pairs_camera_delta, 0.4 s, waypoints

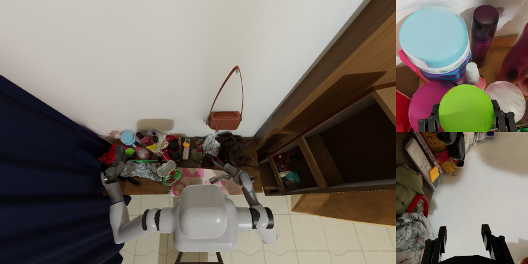R 77 170 1151, -71 -43 56, -28 -55 -78, 49. L -500 151 1225, 7 -44 90, 100 7 -5, 66. Camera 1323, -2 -37 -93

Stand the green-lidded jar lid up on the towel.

R: position x=+0 y=+0 z=+0 grip=+1 | L: position x=+0 y=-6 z=-14 grip=-11
